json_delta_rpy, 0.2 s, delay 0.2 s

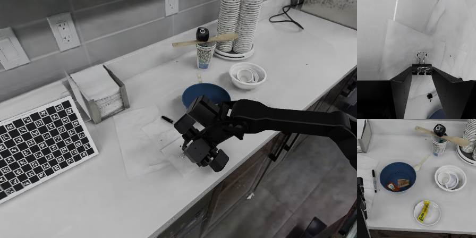R 503 288 22, 45 25 -86, 84 20 50, 29. Camera 210 570 605, 53 -43 -74, -62 -78 1

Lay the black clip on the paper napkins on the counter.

{"arm": {"position": {"x": 0.7, "y": 0.1, "z": 0.0}, "rotation": {"roll": 0.1, "pitch": -0.2, "yaw": 0.0}, "grip": 0.49}}
